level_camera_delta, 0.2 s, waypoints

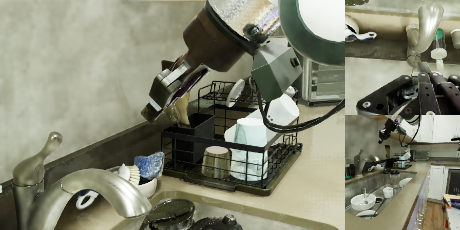R -28 138 566, -59 74 33, -43 6 -90, 1. Camera 416, 0 25 97, 100 0 0

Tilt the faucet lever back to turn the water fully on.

R461500501502501512499
